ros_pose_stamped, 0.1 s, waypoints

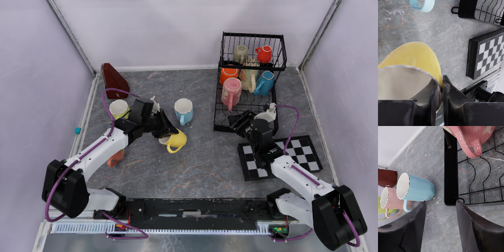R 326 -162 165, 93 21 -30, -7 -70 -71, 42. L 280 80 155, 44 -57 -70, 6 -75 65, 7. Camera -154 -20 965, 49 5 -87, 1 -100 -5
right_pose: {position: {x: 0.3260, y: -0.1620, z: 0.1649}, orientation: {x: -0.769, y: 0.246, z: -0.508, w: 0.300}}
right_gripper: {position: 0.0419}
left_pose: {position: {x: 0.2800, y: 0.0795, z: 0.1546}, orientation: {x: 0.914, y: 0.109, z: 0.203, w: 0.333}}
left_gripper: {position: 0.0068}

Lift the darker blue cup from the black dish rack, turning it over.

right_pose: {position: {x: 0.3846, y: -0.2174, z: 0.1467}, orientation: {x: -0.767, y: 0.205, z: -0.595, w: 0.123}}
right_gripper: {position: 0.0407}
left_pose: {position: {x: 0.2581, y: 0.1318, z: 0.1395}, orientation: {x: 0.966, y: 0.039, z: 0.205, w: 0.152}}
left_gripper: {position: 0.0000}
